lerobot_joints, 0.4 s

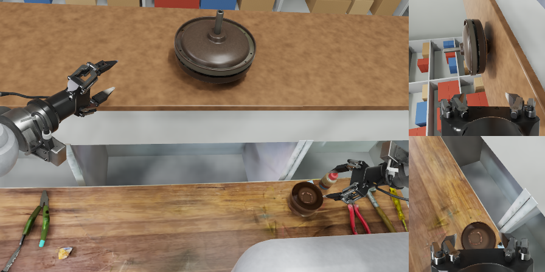R joints -67 20 12 110 20 -28 -40, 391 -254 190, 30 43 -85, 90 -43 10, 76. L joints 80 -12 -33 -102 27 -27 -8, 542 307 446, 77 -61 -19, -9 19 -98, 76. Camera -9 203 996, 57 -12 -81, -8 -99 10
{"right_j1.pos": -67.1, "right_j2.pos": 20.1, "right_j3.pos": 11.6, "right_j4.pos": 109.7, "right_j5.pos": 20.4, "right_j6.pos": -28.4, "right_j7.pos": -40.3, "right_grip.pos": 86, "left_j1.pos": 79.9, "left_j2.pos": -12.0, "left_j3.pos": -33.5, "left_j4.pos": -101.6, "left_j5.pos": 27.2, "left_j6.pos": -27.1, "left_j7.pos": -7.7, "left_grip.pos": 87}

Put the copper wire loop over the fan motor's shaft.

{"right_j1.pos": -61.5, "right_j2.pos": 29.0, "right_j3.pos": 4.0, "right_j4.pos": 99.5, "right_j5.pos": 15.6, "right_j6.pos": -29.8, "right_j7.pos": -42.4, "right_grip.pos": 86, "left_j1.pos": 80.2, "left_j2.pos": -10.7, "left_j3.pos": -32.6, "left_j4.pos": -101.6, "left_j5.pos": 26.8, "left_j6.pos": -26.4, "left_j7.pos": -9.1, "left_grip.pos": 86}
